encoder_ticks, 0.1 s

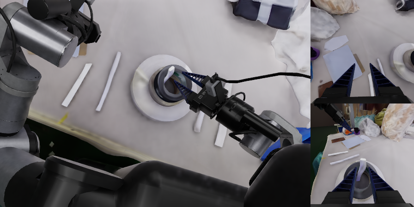R joints -37 -61 58 -123 -41 19 -79, 357 8 167, 40 81 -42, 90 -43 3, 38. L joints -8 33 19 -126 44 88 94, 413 319 178, 63 -17 -76, -25 -97 1, 48. Camera 93 230 849, 22 -23 -95, 27 -92 29
1623,1354,2710,651,1584,2261,1147,38,1961,2427,2268,619,2549,3051,3114,48

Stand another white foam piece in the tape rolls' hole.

1659,1301,2680,608,1585,2252,1164,39,1934,2443,2245,630,2542,3096,3090,43
